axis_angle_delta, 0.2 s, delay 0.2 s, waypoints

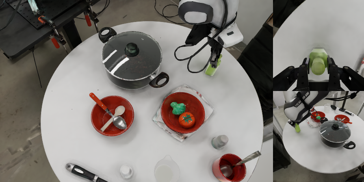R 781 251 76, 23 7 -97, 31 -95 0, 36. Camera 878 -336 774, -32 34 -89, 74 68 -1

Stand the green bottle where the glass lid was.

position: 0.0 -0.1 0.2; rotation: 0.88 0.43 -0.19 0.5; gripper: 7.6
